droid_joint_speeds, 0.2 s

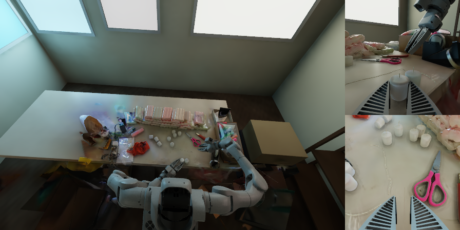R joints -25 -70 -37 -99 29 -28 54, 516 -232 71, 23 55 -80, 92 -38 0, 28. L joints 16 43 115 -91 -30 -42 43, 391 -62 29, 73 -67 -14, -68 -73 0, 35. Camera -114 29 1327, 63 1 -78, 6 -100 3

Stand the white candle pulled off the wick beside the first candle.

[0.00, 0.00, 0.00, 0.00, 0.00, 0.00, 0.00, 0.75, 0.09, 0.03, -0.14, -0.02, 0.02, 0.05, -0.07, 0.76]
